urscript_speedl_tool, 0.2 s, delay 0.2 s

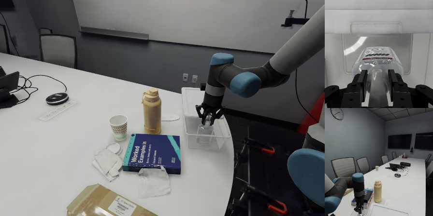R 218 456 566, 0 100 0, 100 0 -5, 25. Camera 597, 1 56 83, 100 -2 0

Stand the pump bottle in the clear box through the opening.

speedl(in_tool([0.001, 0.001, -0.005, 0.00, 0.00, 0.00]), a=5)
rq_move(76)
